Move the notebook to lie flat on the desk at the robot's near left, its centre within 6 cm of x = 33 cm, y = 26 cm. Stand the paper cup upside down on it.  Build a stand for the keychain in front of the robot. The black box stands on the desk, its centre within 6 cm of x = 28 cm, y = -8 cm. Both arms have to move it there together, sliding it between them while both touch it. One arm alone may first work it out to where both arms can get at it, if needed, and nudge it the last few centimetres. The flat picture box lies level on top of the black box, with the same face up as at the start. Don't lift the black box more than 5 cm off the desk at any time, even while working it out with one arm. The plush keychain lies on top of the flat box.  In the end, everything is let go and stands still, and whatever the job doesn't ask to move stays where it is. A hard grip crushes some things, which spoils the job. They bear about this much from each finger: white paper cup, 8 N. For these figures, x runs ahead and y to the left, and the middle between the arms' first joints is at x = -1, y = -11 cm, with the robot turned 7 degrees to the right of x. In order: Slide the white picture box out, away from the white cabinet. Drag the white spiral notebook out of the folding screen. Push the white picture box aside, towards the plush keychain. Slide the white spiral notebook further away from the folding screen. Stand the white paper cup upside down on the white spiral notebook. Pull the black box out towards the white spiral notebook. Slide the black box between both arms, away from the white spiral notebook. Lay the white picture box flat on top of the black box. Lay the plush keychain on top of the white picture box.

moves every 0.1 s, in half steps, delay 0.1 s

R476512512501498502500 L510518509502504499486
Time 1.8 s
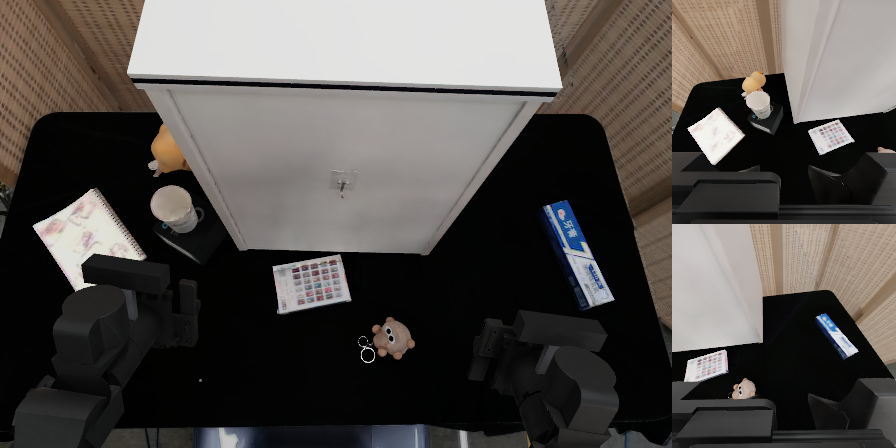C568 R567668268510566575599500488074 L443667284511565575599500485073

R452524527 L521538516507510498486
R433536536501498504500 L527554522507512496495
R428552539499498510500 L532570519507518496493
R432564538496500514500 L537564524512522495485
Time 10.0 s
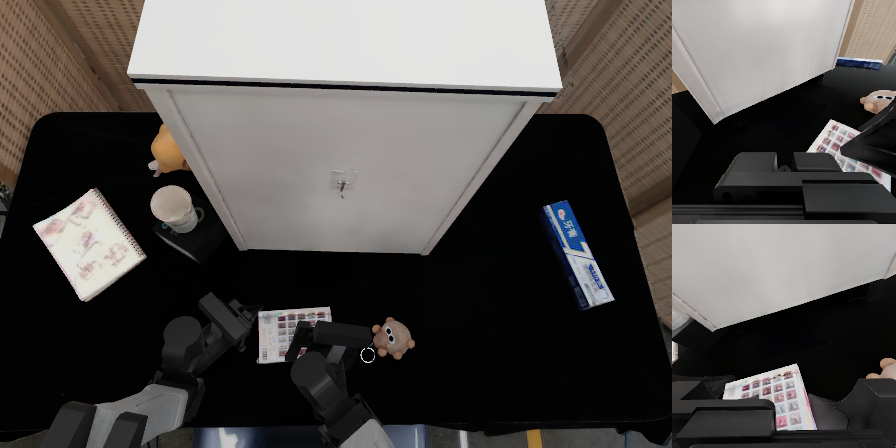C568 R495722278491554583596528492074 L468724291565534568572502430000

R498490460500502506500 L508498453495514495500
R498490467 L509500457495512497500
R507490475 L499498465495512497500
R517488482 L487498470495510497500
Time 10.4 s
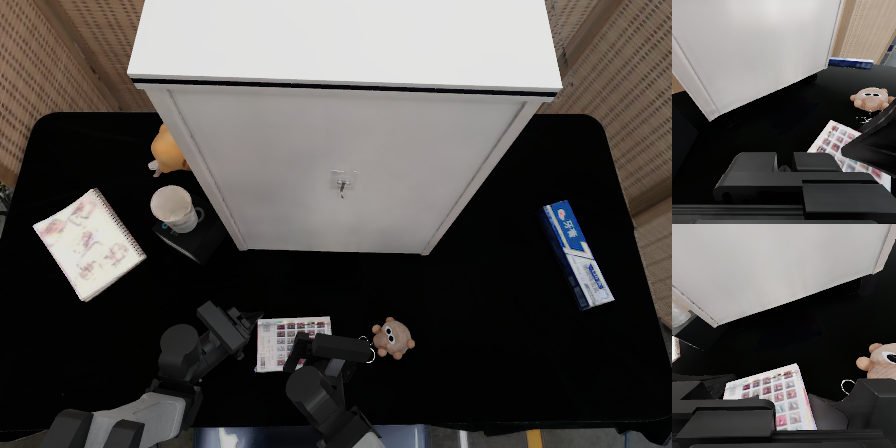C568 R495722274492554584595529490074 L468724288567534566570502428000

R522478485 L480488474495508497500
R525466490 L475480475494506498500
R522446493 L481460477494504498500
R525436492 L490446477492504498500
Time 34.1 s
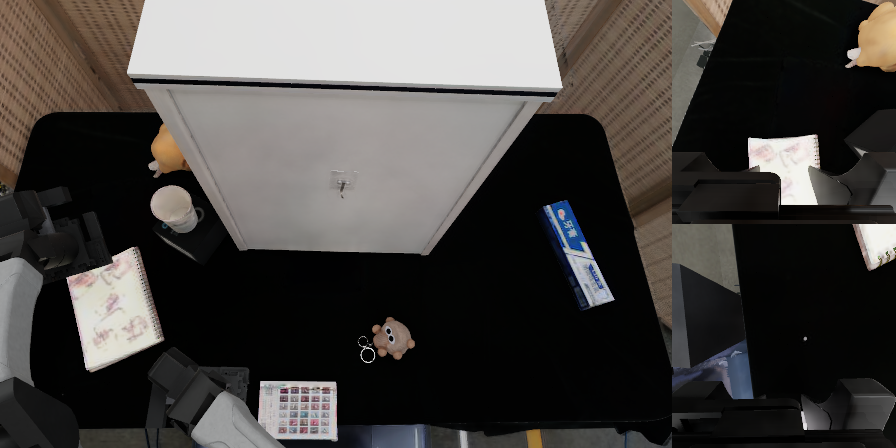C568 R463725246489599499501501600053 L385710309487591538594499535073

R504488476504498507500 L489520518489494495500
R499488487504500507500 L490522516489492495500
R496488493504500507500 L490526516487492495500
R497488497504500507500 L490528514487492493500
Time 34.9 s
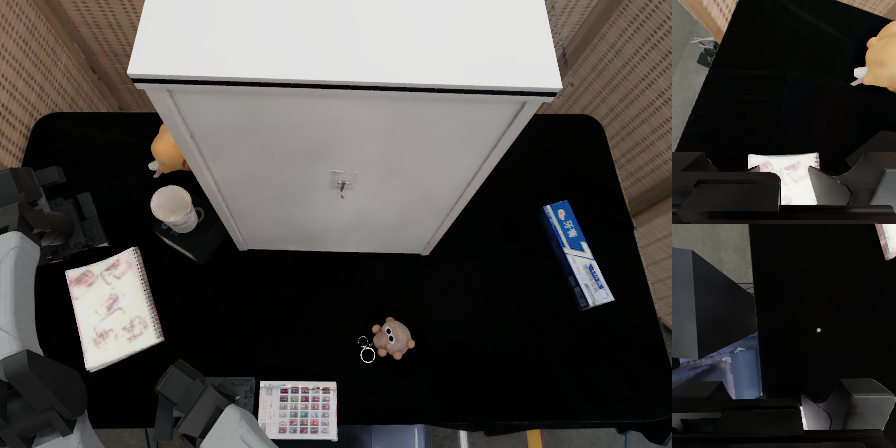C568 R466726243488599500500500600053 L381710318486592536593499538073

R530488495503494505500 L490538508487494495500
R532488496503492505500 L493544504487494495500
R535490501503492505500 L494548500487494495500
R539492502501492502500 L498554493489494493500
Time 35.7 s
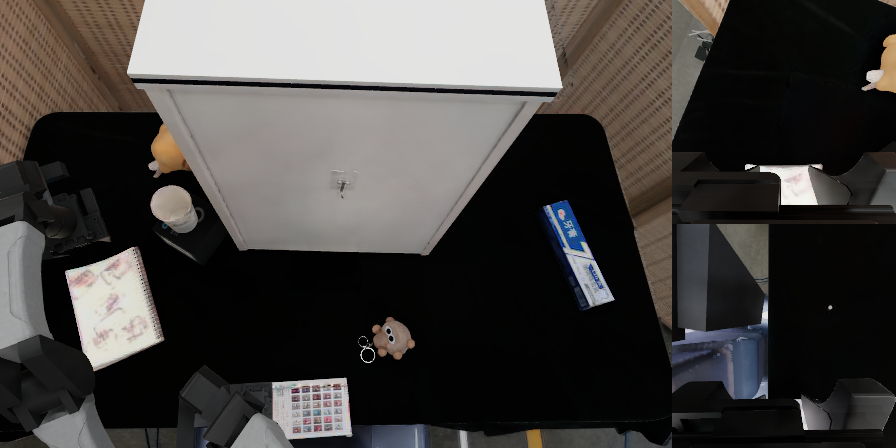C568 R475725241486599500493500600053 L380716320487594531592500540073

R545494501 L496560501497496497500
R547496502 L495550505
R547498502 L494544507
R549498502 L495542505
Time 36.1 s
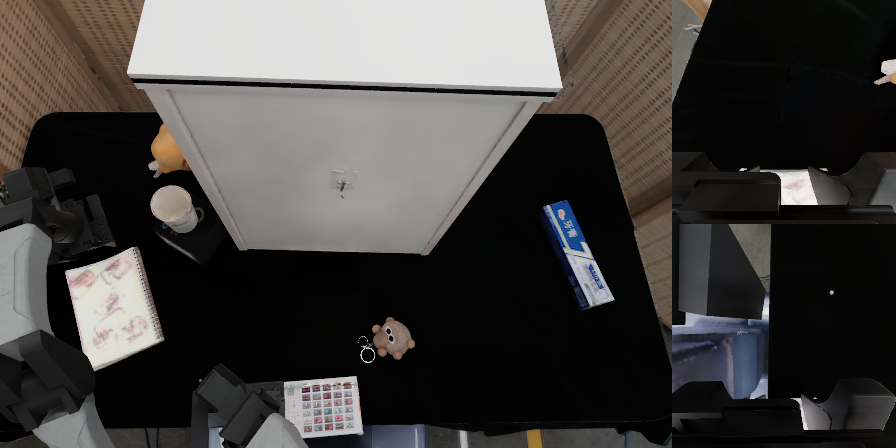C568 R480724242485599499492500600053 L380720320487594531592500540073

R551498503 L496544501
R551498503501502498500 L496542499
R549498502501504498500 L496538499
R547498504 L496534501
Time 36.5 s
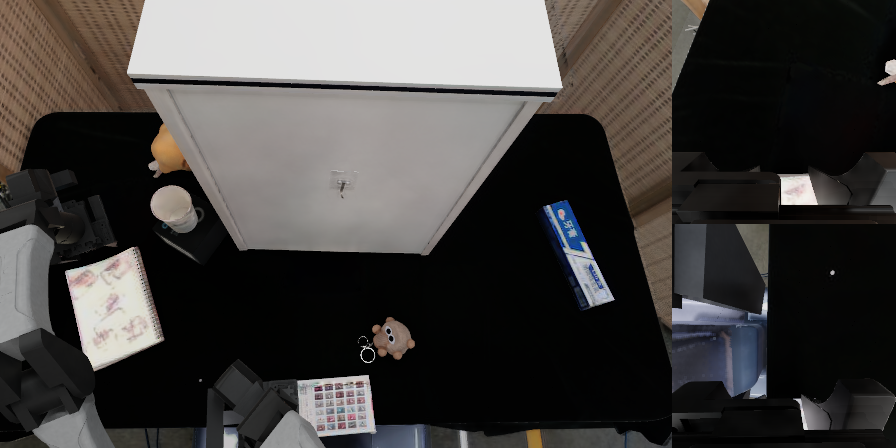C568 R486725243485599499493500600053 L380721320487594531592500540073

R545498503501506498500 L496534499497496497500
R541498502 L497536497495496497500
R535498501 L497536497495496497500
R533498500502504499500 L499532496495498497500
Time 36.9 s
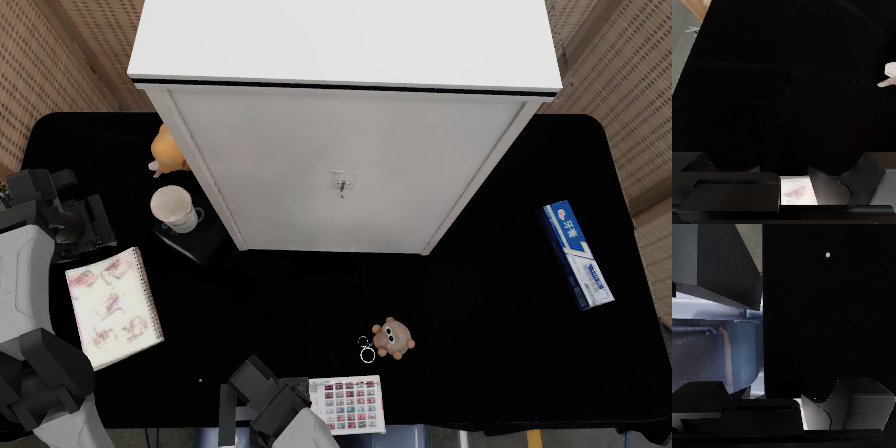C568 R490725244485599499495500600053 L380723321487594531592499540073

R533498500 L499522498
R500500500500500500500 L500500500
R500500500
hold
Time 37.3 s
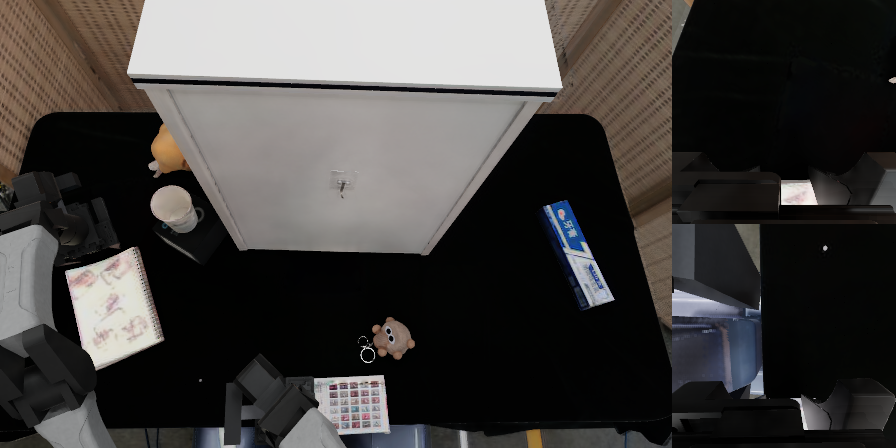C568 R491724244485599500495499600053 L380725320488595530591499540073

R502504501
R502504499
R502504499
R504504499
R506504500501502498500 L500498500
R508504500
R510506501499504498500 L500496500
R516506502499506498500 L500494500
R520504503499508498500 L500492500
R526506505499510498500 L500492500
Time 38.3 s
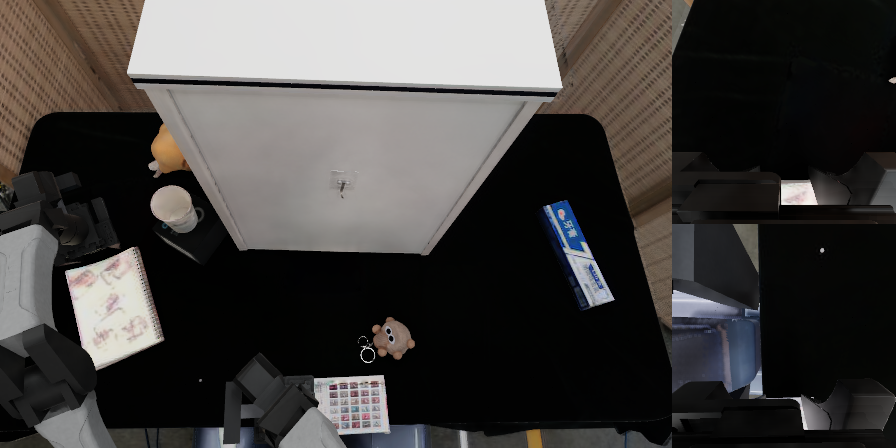C568 R492724245485599500496499600053 L380725320488595530591499540073

R530506504499510498500 L502492501
R536506503499512496500 L501494498
R543506501499514496500 L501494498
R549504500499514496500 L501494498
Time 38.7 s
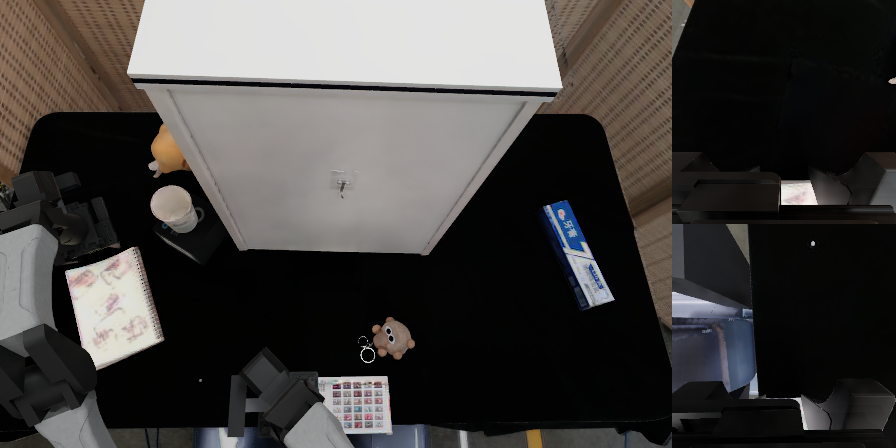C568 R494725247484599501499499600053 L380725320488595530591499541073

R554500500499516496500 L502494499
R554498498499516496500 L502494499
R550496497499514498500 L500494500
R549496494501512498500 L499494502
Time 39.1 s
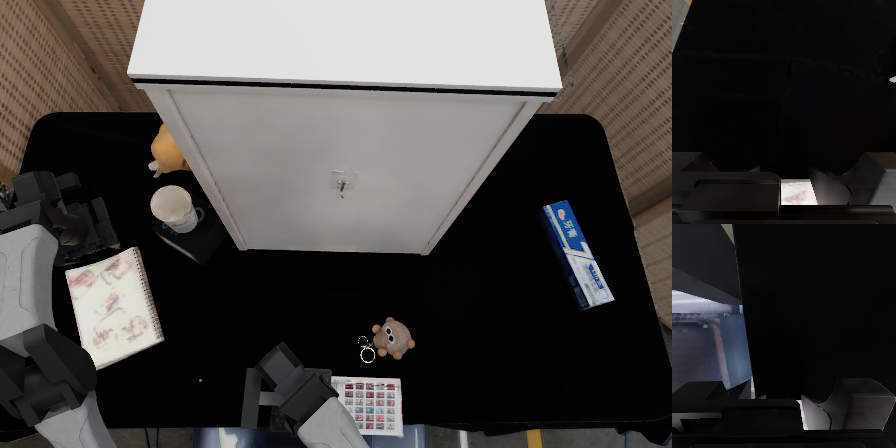C568 R500725247486599501505500600053 L380725320488595529591499541073

R547496494501510498500 L499494502
R548496492501508498500 L499494502
R548496492 L499496502
R546496491 L500496500
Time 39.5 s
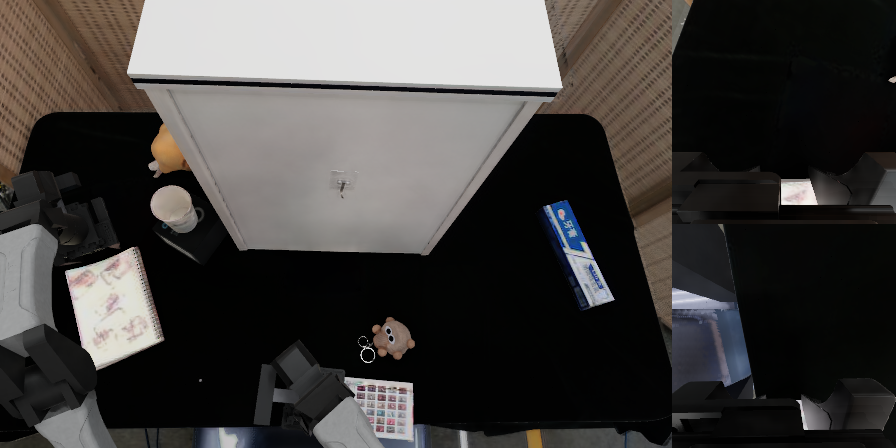C568 R506725247486599501509500600053 L380725320488595529591499541073

R546496489501500498500 L499496502
R544496491500496500500 L499496502
R545496487 L499496502
R545498487501492498500 L500496500
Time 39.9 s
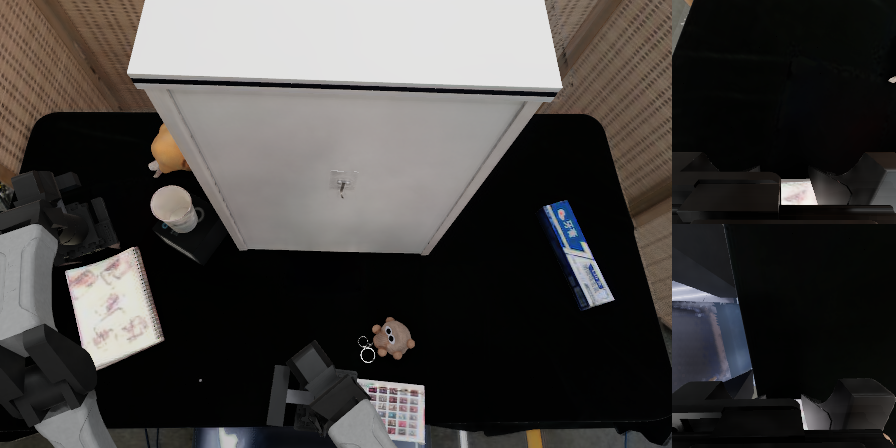C568 R511725247486599501509500600053 L380725320488595529591499541073

R545498485501490498500
R545498485501488498500
R546498483501488498500
R546498483501488498500
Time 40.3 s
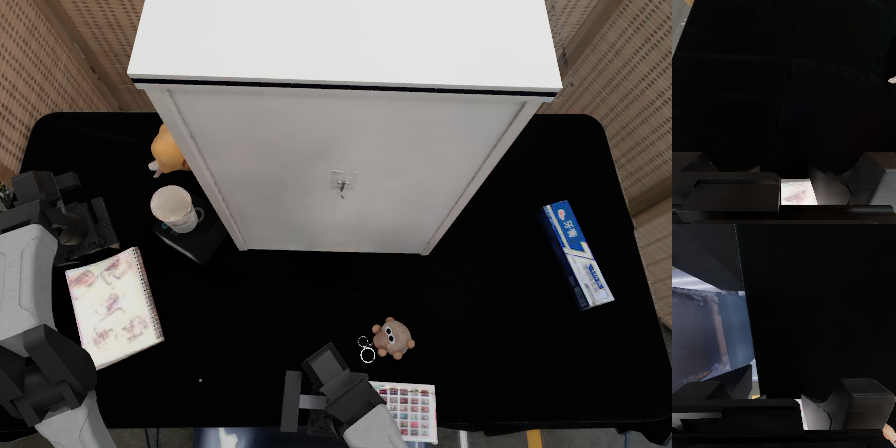C568 R516725246486599501505500600053 L380725320488595529591499541073

R546500483501486498500
R541500484501488498500
R539500485501488498500
R532500488499492498500
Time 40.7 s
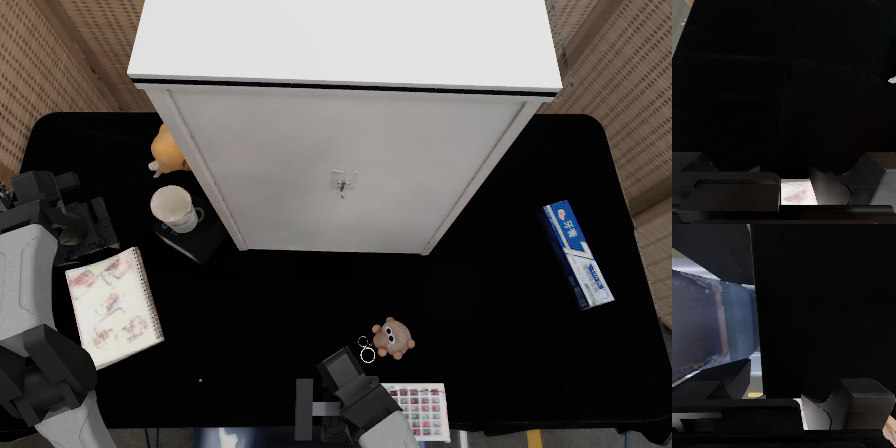C568 R520725244486599501499499600053 L380725320488595529591499541073

R530502489499494498500
R517500490
R509498488
R507498487
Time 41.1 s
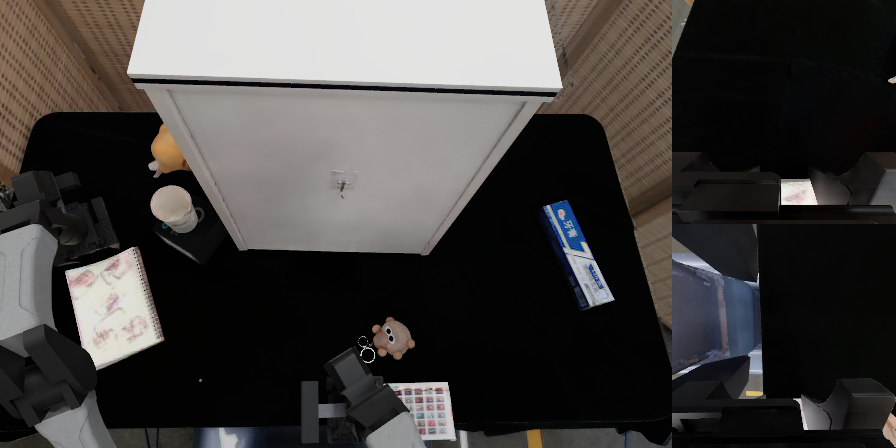C568 R522725244485599500497499600053 L380725320488595529591499541073

R501498488
R497496489
R491494487
R488494489 L499496502
R491494494
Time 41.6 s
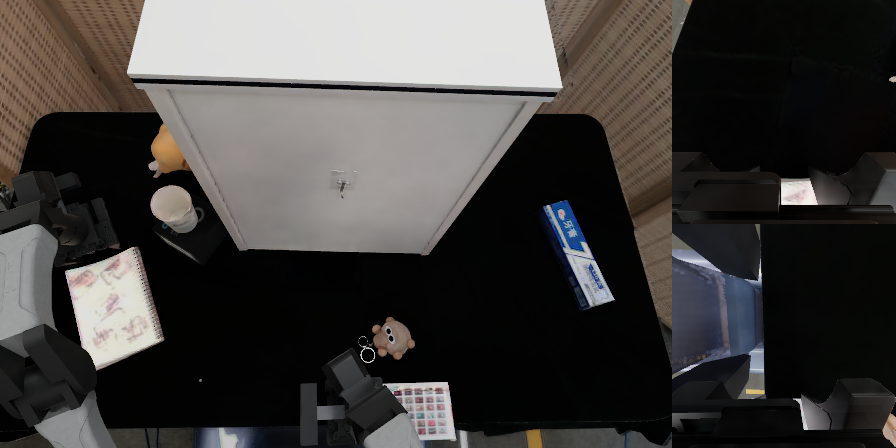C568 R522724243487599499495500600053 L380725320488595529591499541073

R494496498
R496496499
R497498497
R497496497
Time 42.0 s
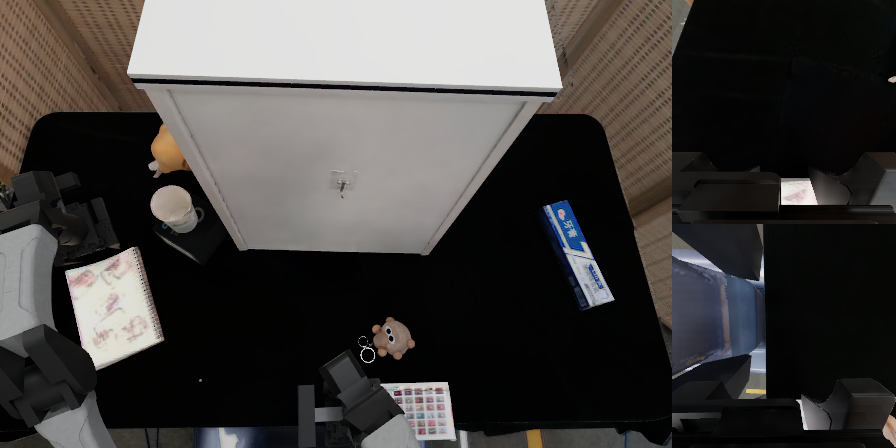C568 R521724243487599499495500600053 L380725320488595529591499541073

R496496499
R498498499
hold
hold
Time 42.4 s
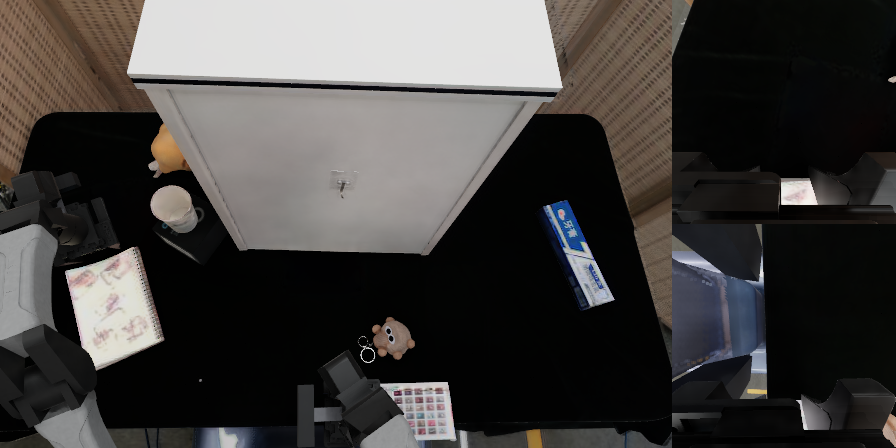C568 R521724243487599499496500600053 L380725320488595529591499541073

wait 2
L500500500
L501500498
L501500496
L504502493498498499500
L505504489
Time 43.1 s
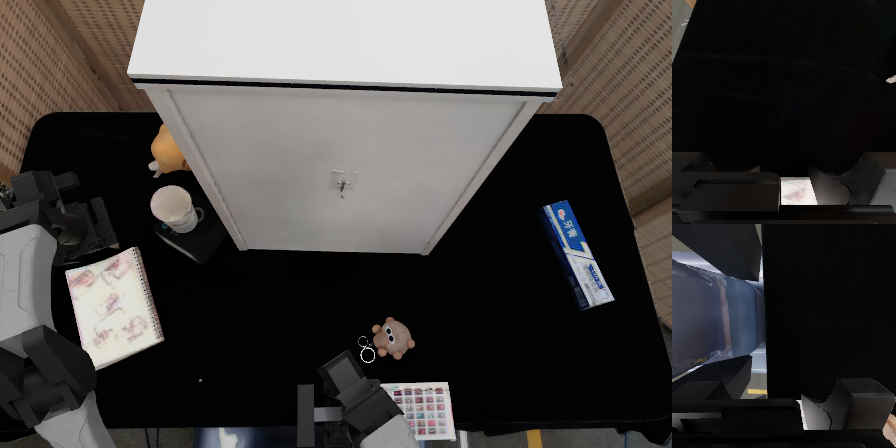C568 R521724243487599499497500600053 L380723320488595530591499541073

L506510485495498497500
L507512481495498497500
L509514480493500496500
L513514474493500496500
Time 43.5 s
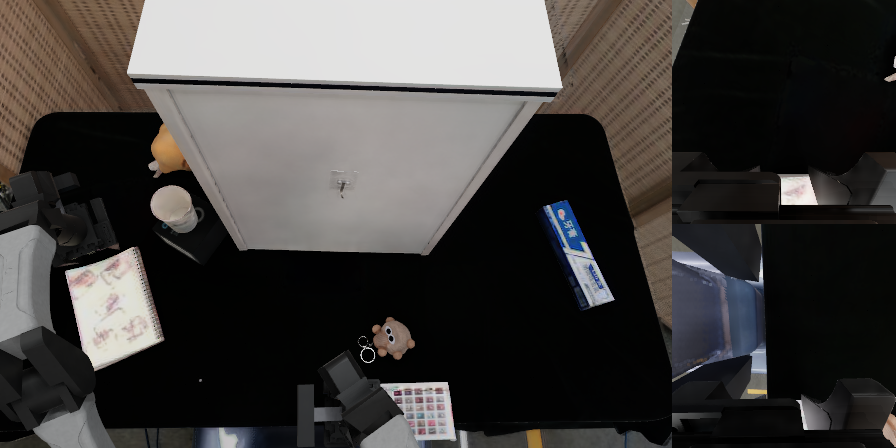C568 R521724243487599500497500600053 L381724318488595528591499541073

L511514474493500496500
L512514470491500496500
L514516469489500495500
L515518467489500495500
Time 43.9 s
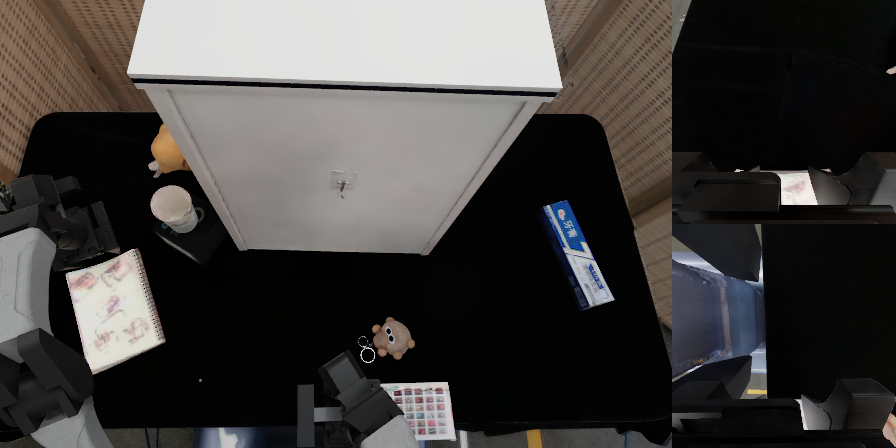C568 R521724243487599500497500600053 L382723317489595528591499541073

L516518463487498495500
L516518461487498495500
L516520461487500495500
L517520459487500495500
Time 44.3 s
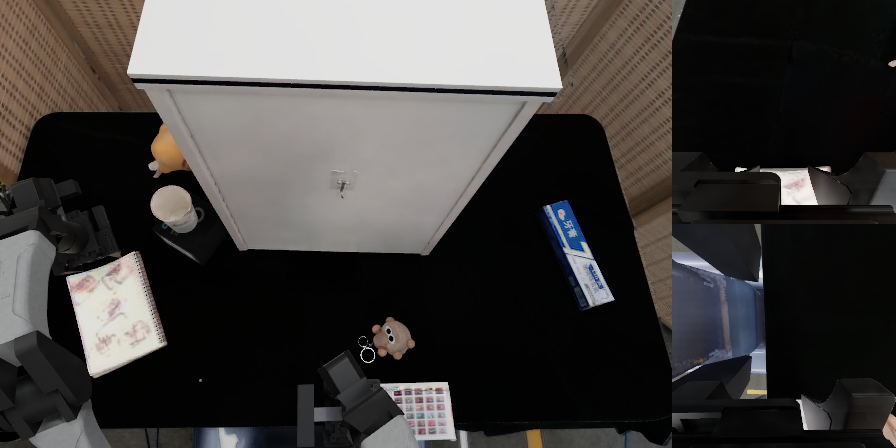C568 R521724243487599500497500600053 L383723314489596526591499541073

L517520459487500495500
L516520461487500495500
L516520461487500495500
L516520461485500494500
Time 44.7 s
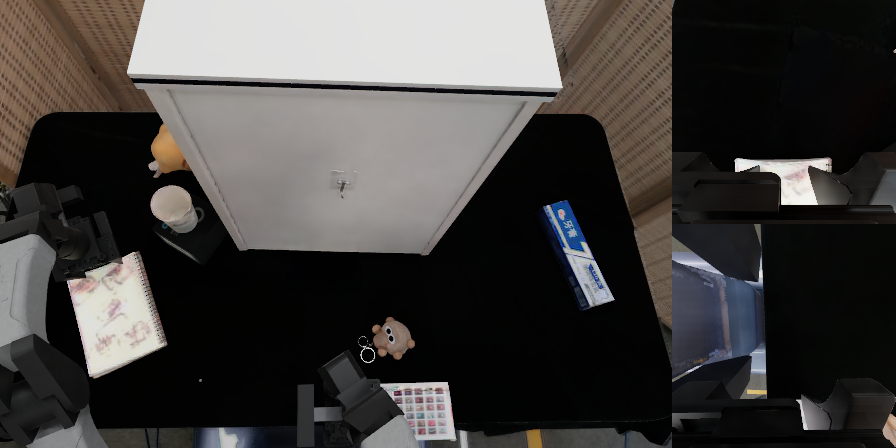C568 R521724243487599500497500600053 L384723311490597524591499541073

L519520459485500494500
L517520457485500494500
L518520453485500494500
L518520453485500494500
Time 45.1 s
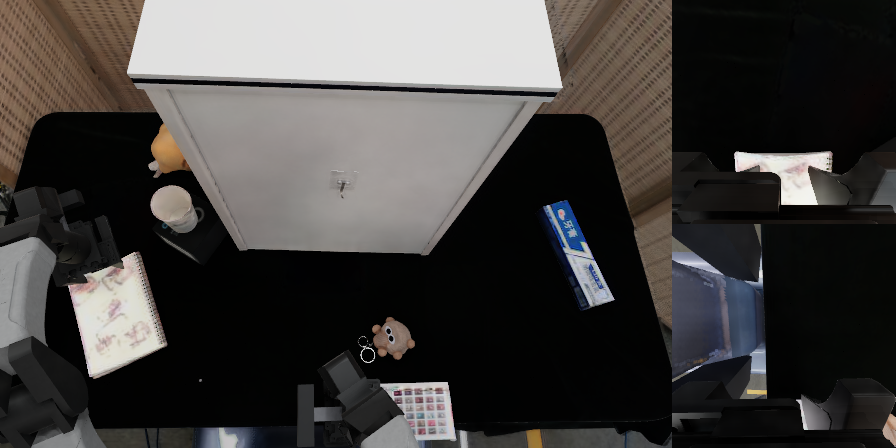C568 R521724243487599500497500600053 L386723307491597521591499541073

L519520457485500494500
L516520461485500494500
L515520465487502495500
L513520464487502495500
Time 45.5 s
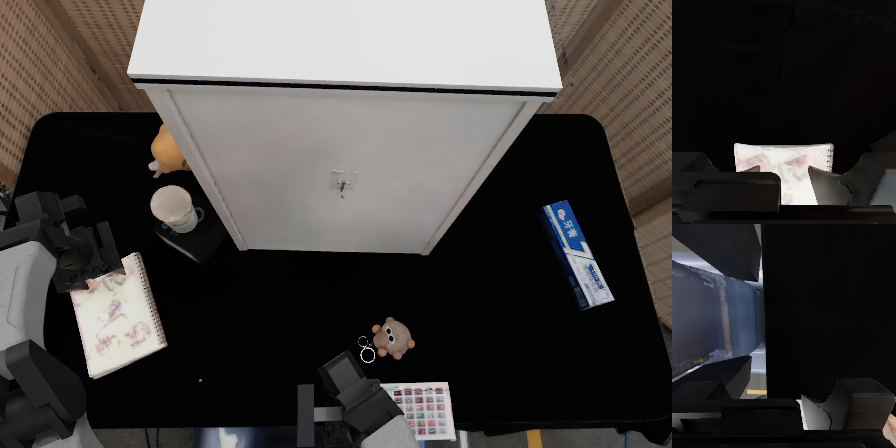C568 R521724243487599500497500600053 L387723305492598519591499542073

L511516474487502495500
L505512487489500495500
L501500496491500496500
L497488505492500498500
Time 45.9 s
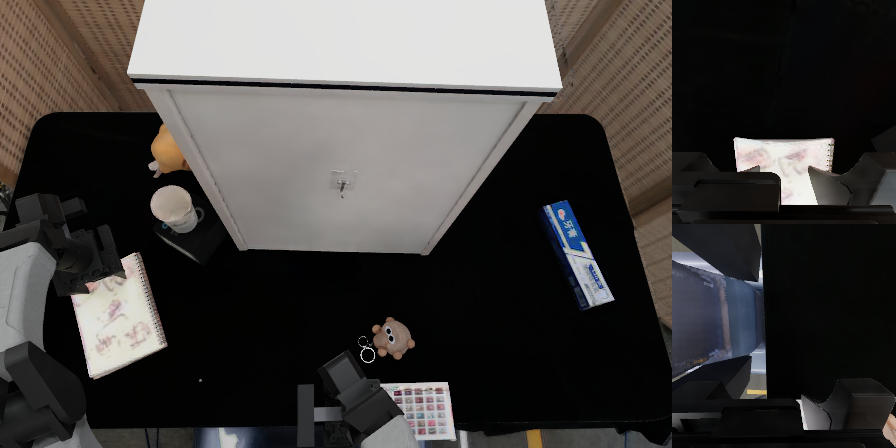C568 R521724243487599500497500600053 L387721303493598518591499542073

L498474501490502497500
L502466492487502495500
L507488481483502494500
L511514474481502493500
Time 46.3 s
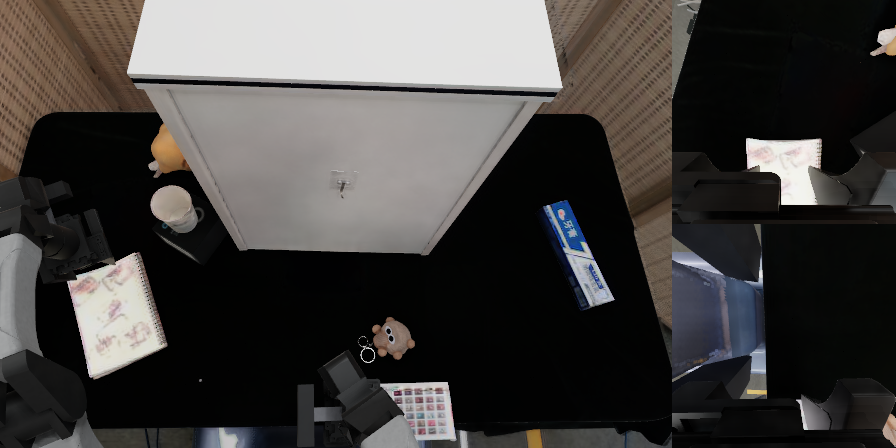C568 R521724243487599500497500600053 L385709308491597523591499542073

L512540470479502493500
L511546474481500493500
L507546479483500494500
L506546483485500494500
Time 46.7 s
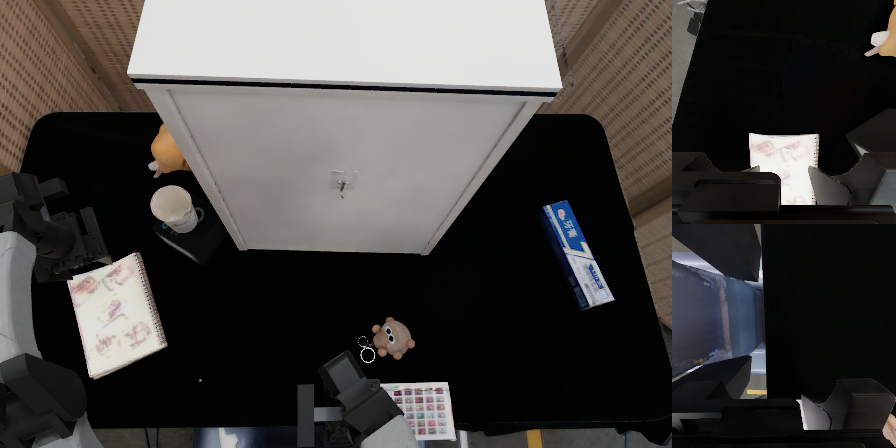C568 R521724243487599500497500600053 L386709306492598520591499542073

L506540485487500495500
L505526489493502496500
L502510494
hold
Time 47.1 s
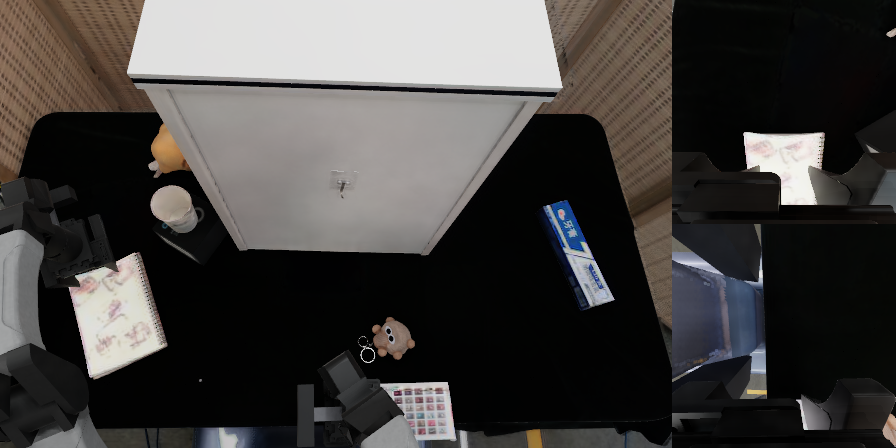C568 R521724243487599500497500600053 L387714304494599514591499542073

L498494506
L498494506
L497494505
L497494505
L497494505
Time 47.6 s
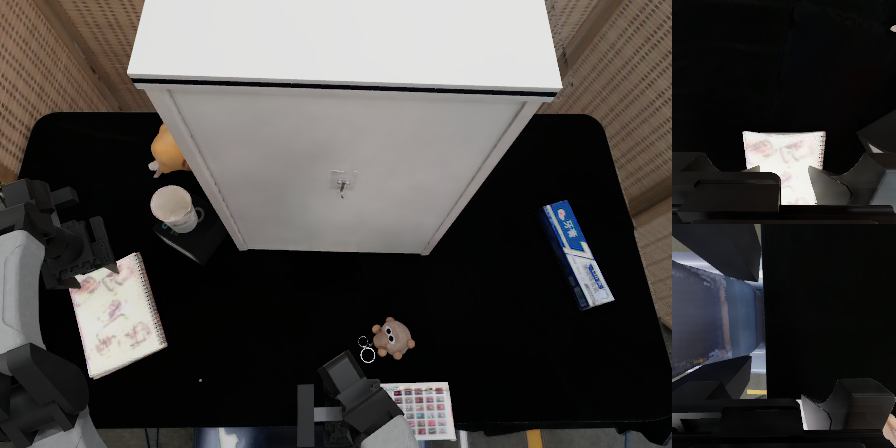C568 R521724243487599500497500600053 L387715303495599513591499541073

L498494506
L498494506
L499494504
L499494504
L499494502
L499494502
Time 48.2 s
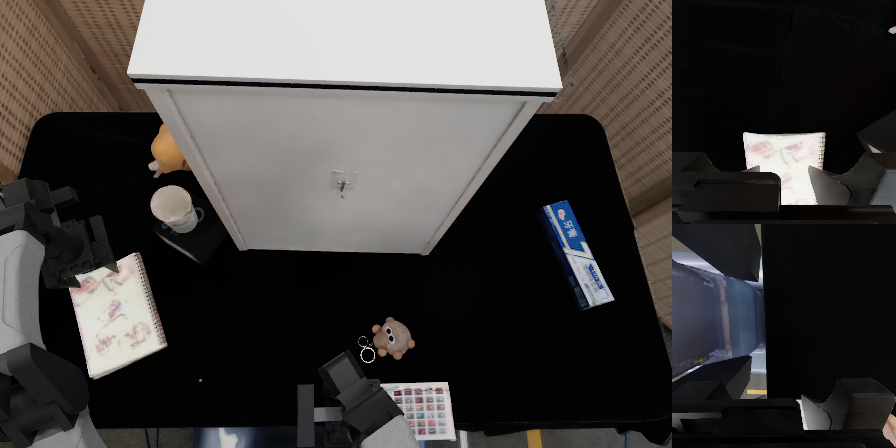C568 R521724243487599500497500600053 L387715304494599514591499541073

L500494500
L500494500
L500496500
L500496500
L500496500
L500496500
L500496500
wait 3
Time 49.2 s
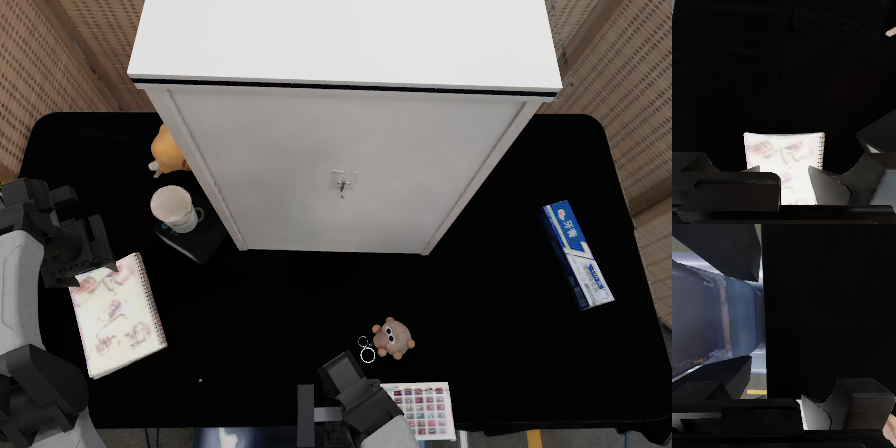C568 R521724243487599500497500600053 L387714304494599514591499541073

hold
R496490499 L496496509509498504500
R494482498 L491490520520498509500
R486462498 L489488528529498514500
R479440501 L484486539537500516500
R459428516507510512500 L480488546541500517500
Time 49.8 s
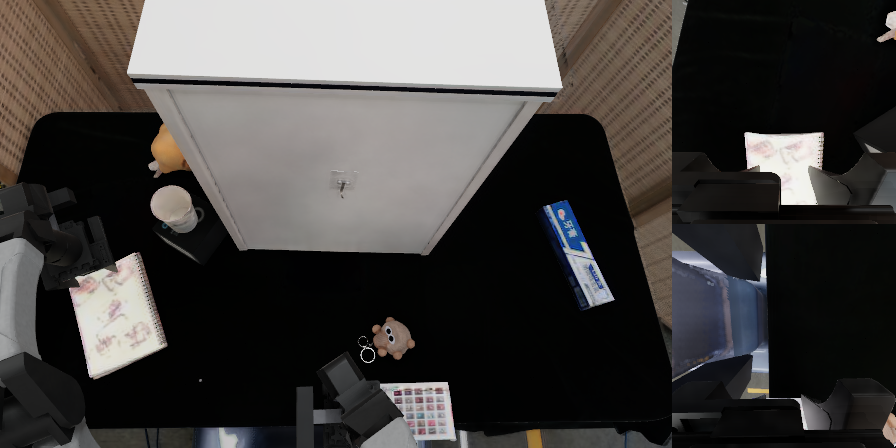C568 R520721242488599499495500600053 L387713304490597523591499541073

R446424525513522522500 L477492550543498519500
R444434525515530529512 L479496550543498519500
R443444522514532535512 L479496550543498519500
R442450524515534537507 L476496552544498520500
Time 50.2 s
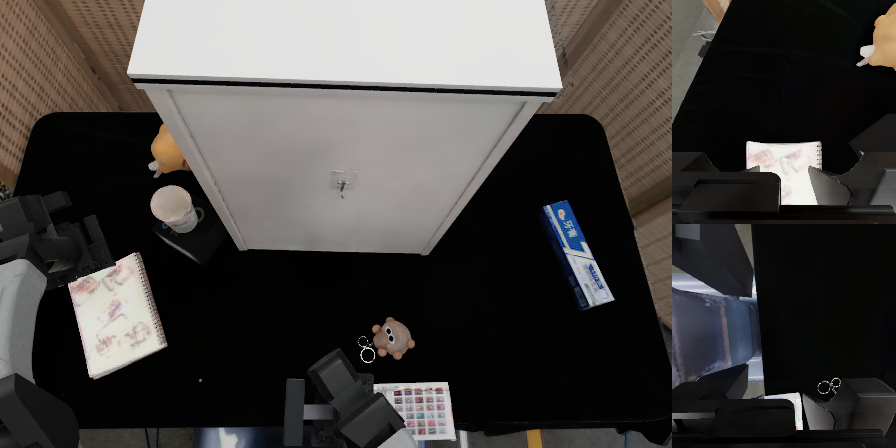C568 R514711246478597510506491599067 L385713308483590540591499541073

R441452528517534539500 L474494551544498520500
R441454528518534542500 L474494551544498522500
R442456526516532541500 L474494553544498522500
R444462523516532541500 L474504551544498520500
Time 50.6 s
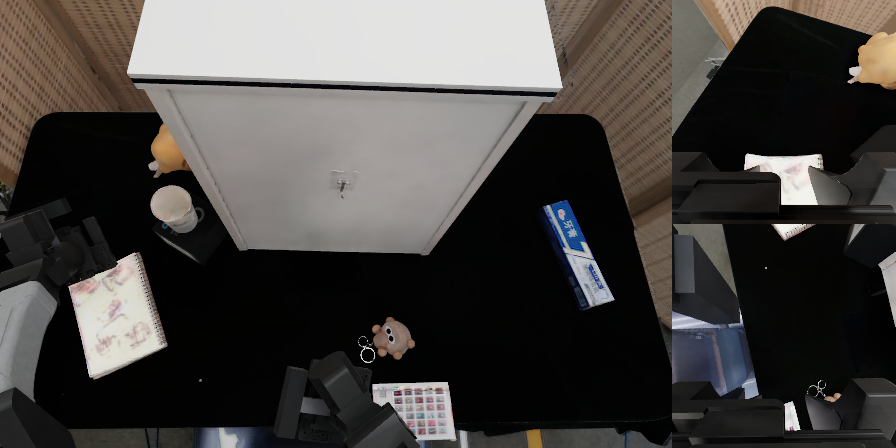C568 R508705250465591523522484596066 L384714311477581554591498541073

R444462523516532541500 L475514549543498519500
R444460523516534541508 L479524540531498514500
R445456527516534541508 L483530535522498512500
R444452533518536542505 L484528529514498508500
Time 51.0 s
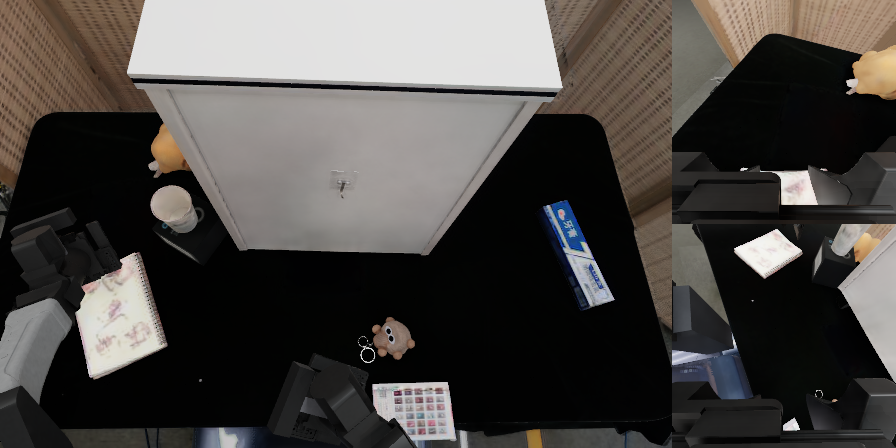C568 R500699252452579538540482590075 L382717315472569567591498541073

R448452534519534540500 L489540520507498504500
R459464529515526531500 L494550507
R464466526512522524500 L498554499
R469470523509520521500 L499552496494498498500
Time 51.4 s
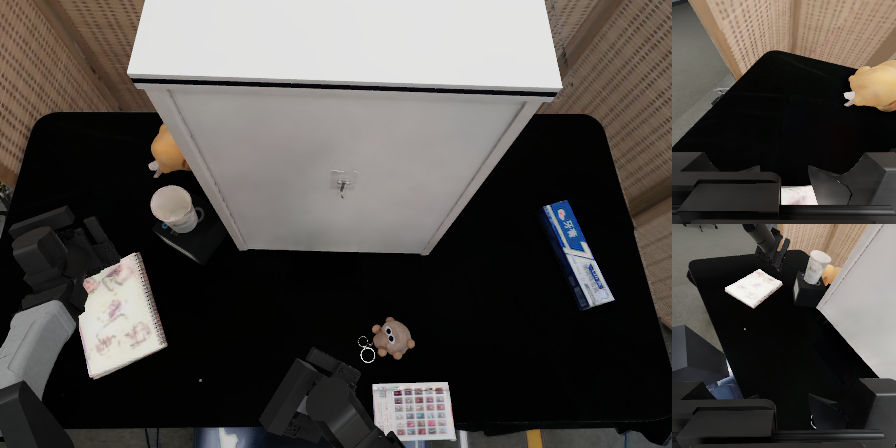C568 R493694256446568550554482582074 L381718318470564571591498541073

R470472519506516518500 L499548496494498498500
R475476518506514516500 L499546496492498498500
R477478517505512514500 L500548494492498498500
R478478515505512512500 L500548494492498498500
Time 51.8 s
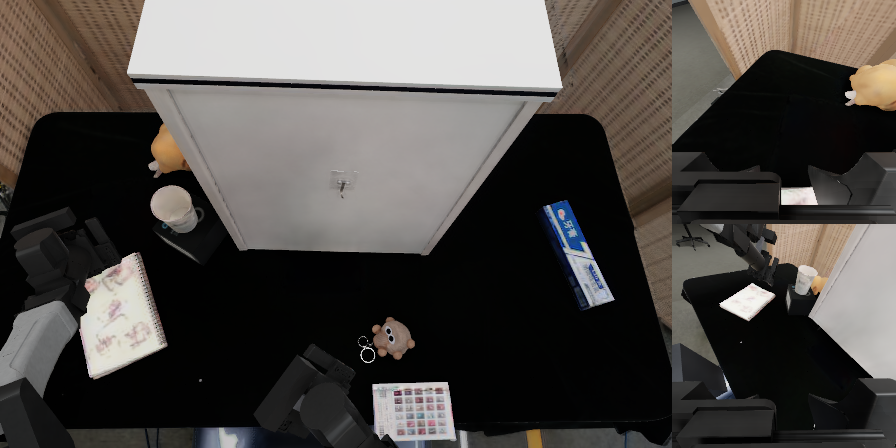C568 R490691258445563555560483578074 L380718319470563571591498541073

R479478515505510512500 L500546494492498498500
R482482514504508509500 L500546494492498498500
R486484513502506507500 L500550492490498497500
R487488509503504505500 L500554492490498497500
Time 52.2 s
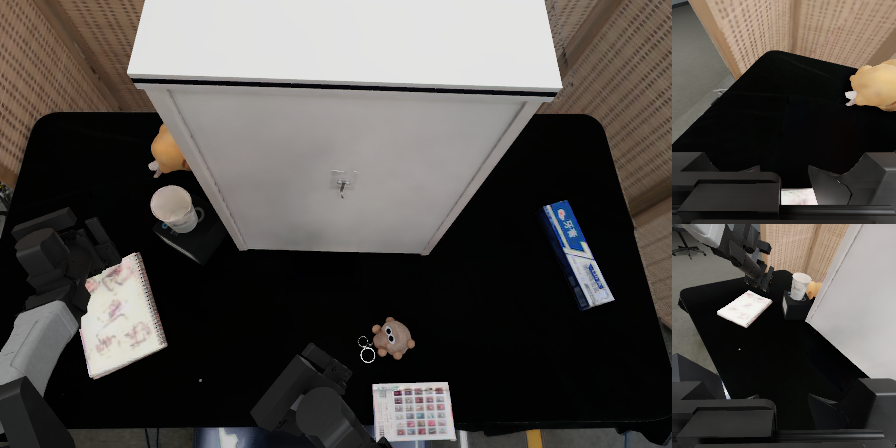C568 R489689258445560558563484576074 L380718319469563572591498541073

R487490509 L501554490490498497500
R487490509 L500550492490498497500
R490490508 L500546492492498498500
R490492508 L500544492492498498500
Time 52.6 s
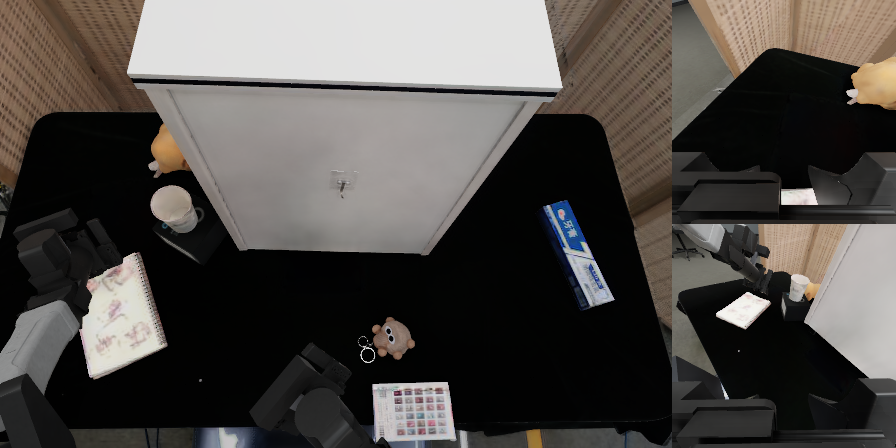C568 R488689259445559559564484575074 L380720319470563571591498541073

R492494506 L500544492492498498500
R495498505 L500544492490498497500
L501540490490498497500
L502526492494498498500
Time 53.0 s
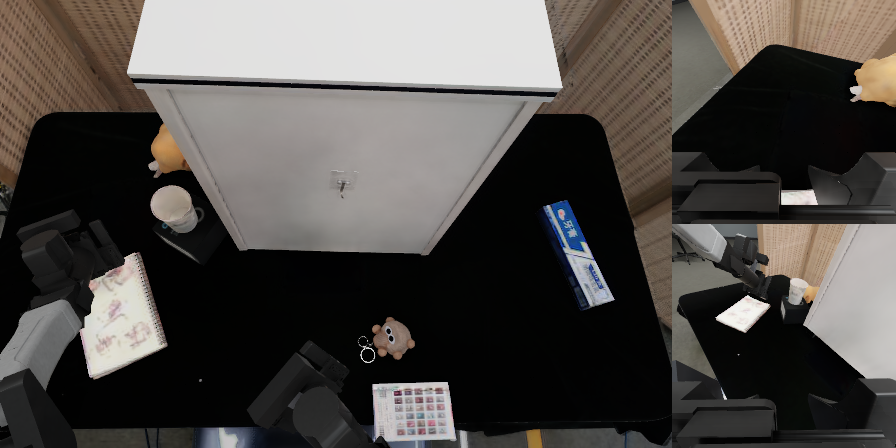C568 R487688259445558560565484575074 L380724318470565570591499541073

L501508496
L501504496
L501504496
L501504496
L501506496
L501504498
L501504496
L501504496
L501504496
L501504498
L501504496
L502508494
L504510491496500499500
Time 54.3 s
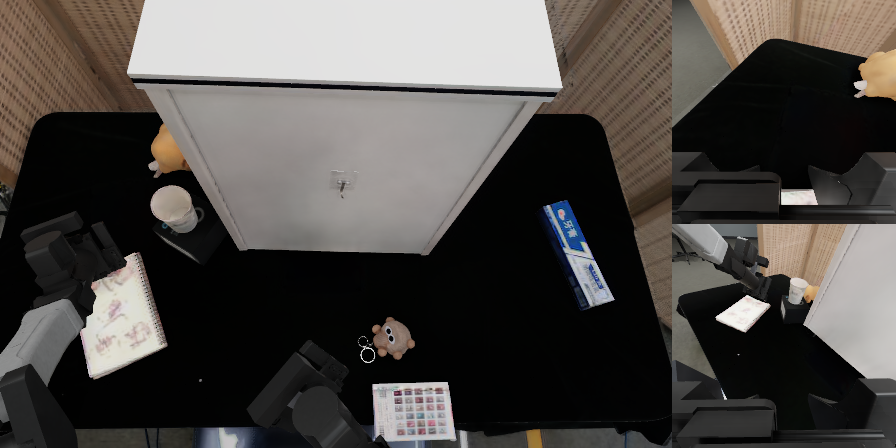C568 R487688259445558560565484575074 L380725318470565570591499541073

L506510483
L510512476494500498500
L515512465492500498500
L520512456489500495500
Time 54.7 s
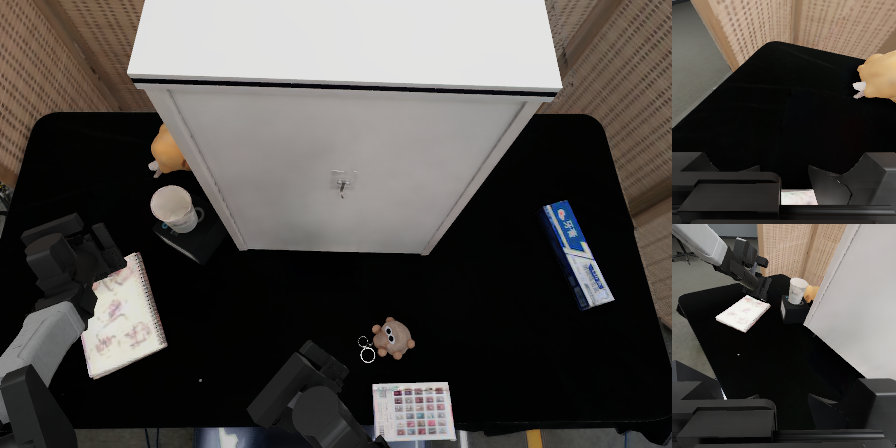C568 R487688259445558560565484575074 L380725318469563571591499541073

L524514446485500494500
L527516443483500494500
L528516441482502491500
L530516440482502491500
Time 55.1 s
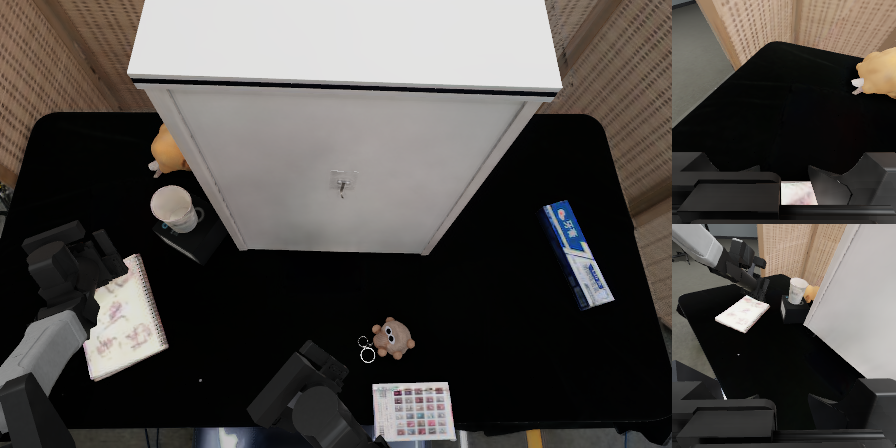C568 R487688259445558560565484575074 L382724314468563571591500542073

L533518438482502491500
L533520436480502489500
L533522436480500489500
L533522436480502489500
